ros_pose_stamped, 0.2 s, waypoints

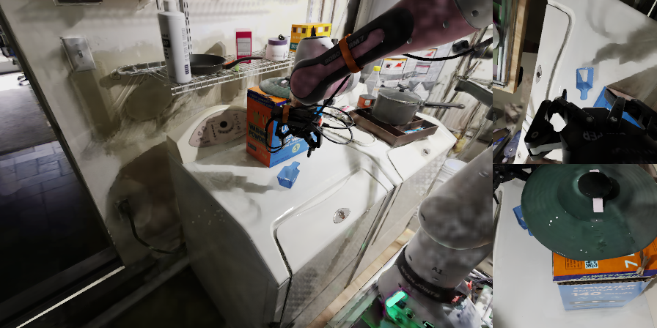R 445 -5 134, -1 0 -100, 92 38 0, 89. Camera 1 537 564, 65 -49 -58, -59 -80 2
pose: {position: {x: 0.4454, y: -0.0055, z: 0.1344}, orientation: {x: -0.556, y: -0.831, z: 0.001, w: 0.003}}
gripper: {position: 0.0886}

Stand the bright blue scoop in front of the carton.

finished: true
